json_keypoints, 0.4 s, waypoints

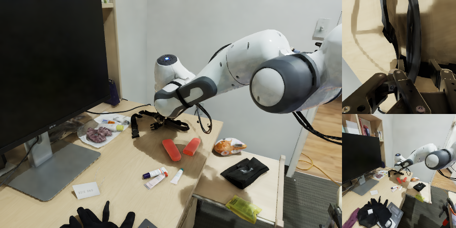R 784 -369 31, 23 -35 -91, 17 93 -32, 38. Camera 262 384 536, 49 -74 -46, -82 -57 5
{"arm": {"points": [756.5, -327.0, 139.9, 779.2, -396.4, 40.3, 789.2, -341.9, 21.7]}}

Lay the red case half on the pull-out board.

{"arm": {"points": [756.4, -328.4, 140.6, 777.1, -398.7, 40.6, 787.5, -340.4, 21.2]}}
